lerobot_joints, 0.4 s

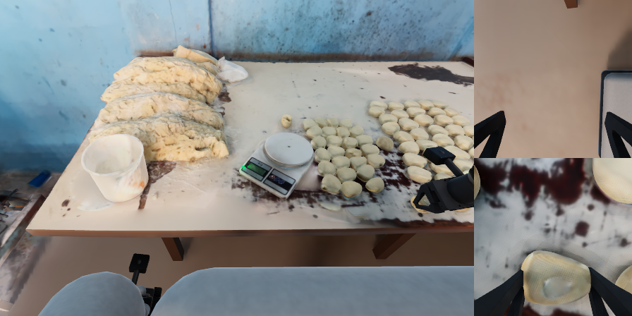R joints -58 83 -82 -96 78 30 -5, 387 -420 18, 31 6 -95, 18 -98 0, 53. L joints 53 28 16 -129 2 54 -4, 238 339 -227, 32 22 -92, -2 -97 -24, 89. Torso joints 704. Base. Camera 62 60 515, 70 -1 -72, -1 -100 0
{"right_j1.pos": -58.3, "right_j2.pos": 82.9, "right_j3.pos": -81.8, "right_j4.pos": -96.3, "right_j5.pos": 78.0, "right_j6.pos": 30.1, "right_j7.pos": -5.3, "right_grip.pos": 59, "left_j1.pos": 52.5, "left_j2.pos": 28.3, "left_j3.pos": 16.4, "left_j4.pos": -129.5, "left_j5.pos": 2.3, "left_j6.pos": 54.0, "left_j7.pos": -3.5, "left_grip.pos": 99, "t1.pos": 703.7, "forward.pos": 0.0, "left.pos": 0.0, "turn_left.pos": 0.0}

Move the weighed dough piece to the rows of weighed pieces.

{"right_j1.pos": -58.3, "right_j2.pos": 82.9, "right_j3.pos": -81.8, "right_j4.pos": -96.3, "right_j5.pos": 78.0, "right_j6.pos": 30.1, "right_j7.pos": -5.3, "right_grip.pos": 75, "left_j1.pos": 52.5, "left_j2.pos": 28.3, "left_j3.pos": 16.4, "left_j4.pos": -129.5, "left_j5.pos": 2.3, "left_j6.pos": 54.0, "left_j7.pos": -3.5, "left_grip.pos": 99, "t1.pos": 703.7, "forward.pos": 0.0, "left.pos": 0.0, "turn_left.pos": 0.0}
